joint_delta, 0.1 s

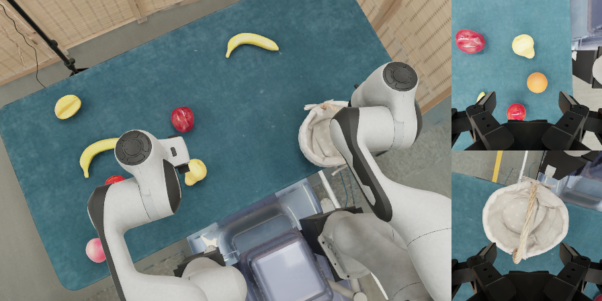R joints -17 -42 8 -157 6 116 99, 320 -296 279, 0 0 -100, -38 92 0, 85. L joints 0 -40 -1 -153 -1 113 44, 335 244 305, 0 -1 -100, -100 -1 0, 85. Camera 150 127 1332, 18 -6 -98, -31 -95 0

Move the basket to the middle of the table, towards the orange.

R477507516490513517578500
